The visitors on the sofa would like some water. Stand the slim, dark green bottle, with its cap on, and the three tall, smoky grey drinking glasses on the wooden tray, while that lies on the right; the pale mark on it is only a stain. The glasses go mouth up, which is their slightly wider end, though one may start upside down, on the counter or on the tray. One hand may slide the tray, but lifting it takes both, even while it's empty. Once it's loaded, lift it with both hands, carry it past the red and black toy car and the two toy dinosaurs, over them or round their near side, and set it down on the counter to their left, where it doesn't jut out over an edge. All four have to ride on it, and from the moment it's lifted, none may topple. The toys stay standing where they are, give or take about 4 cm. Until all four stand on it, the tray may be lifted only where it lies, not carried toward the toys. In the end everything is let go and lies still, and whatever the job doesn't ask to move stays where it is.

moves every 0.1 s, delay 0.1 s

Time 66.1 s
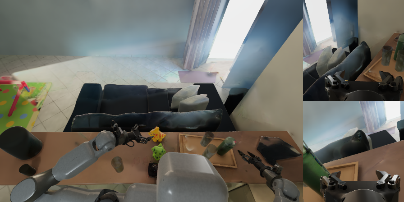C549 R676755353485550585595532498089e642707208 L507701359577542548553500415088e378684275

R492521514497505507500e496529513
R492515511498503505500e497521511
R494507508499501504500e498513507
R498502504e500505504
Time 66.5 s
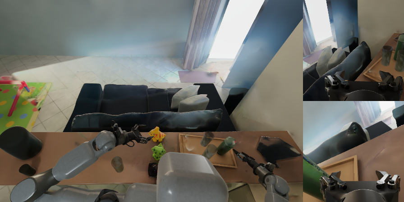C549 R673764357485553584590542490089e641717212 L507701359577542548553500415088e378684275

hold
hold
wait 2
L498500501e500501498
L494500502501500499500e499502493
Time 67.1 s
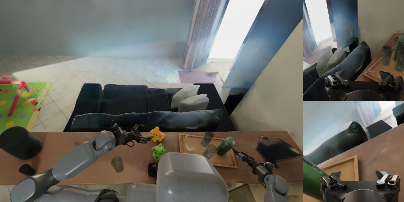C549 R673764357485553584590542490089e641718213 L507701359577542548553500415088e378684274

L488500505501500497500e499505486
L481500507502501496500e498506479
L474502507502501497500e499507473
L467507505502500498500e500508468
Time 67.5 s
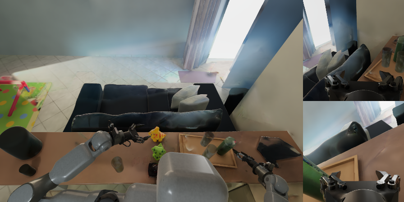C549 R673764357485553584590542490089e641718213 L500701360580537547550501414088e378687266

L462512501503501499500e501508462
L458518495502502501500e503507459
L454525489501503503500e506506457
L451532482501504505500e508505456
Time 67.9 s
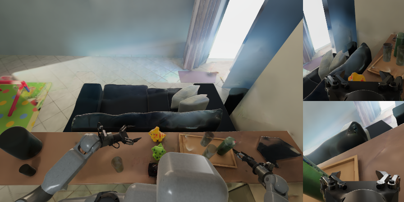C549 R673764357485553584590542490089e641718213 L484708357582536545546506411088e379689250

L448539475499504506500e511503455
L448543468496504508500e513500457
L448546461494505510500e514498460
L451544457493505510500e515497463
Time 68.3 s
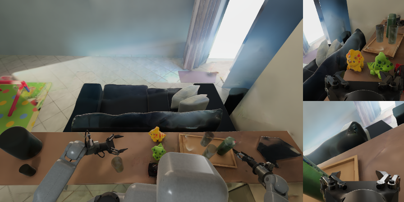C549 R673764357485553584590542490089e641718213 L462725344580548536537508407088e383690232

L455542455492504509500e515497467
L461537456492504508500e514496472
L467530461492503506500e512496478
L475522470494502505500e509497484
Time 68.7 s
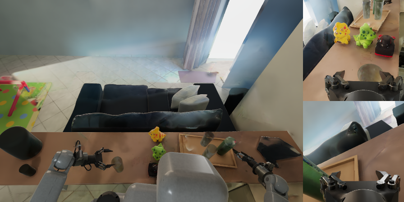C549 R673764357485553584590542490089e641718213 L446740326575561525530502405088e388689220

L485513482496501503500e506498491
L494505493e502499497
L498502498
L499501499
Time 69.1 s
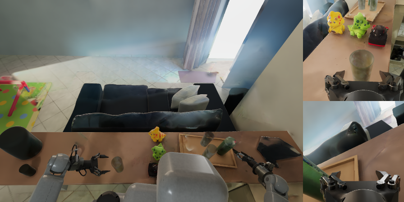C549 R673764357485553584590542490089e641718213 L442743321574564522529500404088e390689217

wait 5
L503504501
L507508502
L512509503
L513509503e496491506
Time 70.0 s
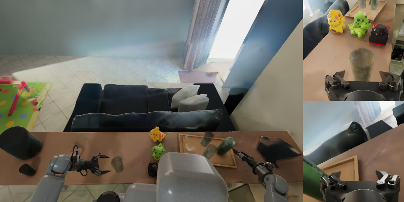C549 R673764357485553584590542490089e641718213 L444746322573564523530500405088e390688218

L513509502e495490507
L511507501
L512507502
L512509503
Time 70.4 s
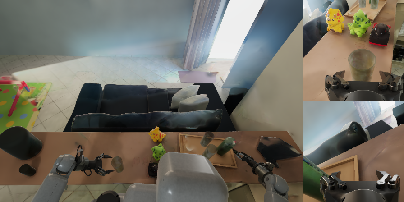C549 R673764357485553584590542490089e641718213 L448749323573564523530500405088e388686220

L513509502
L511508502
L512508502
L512509503
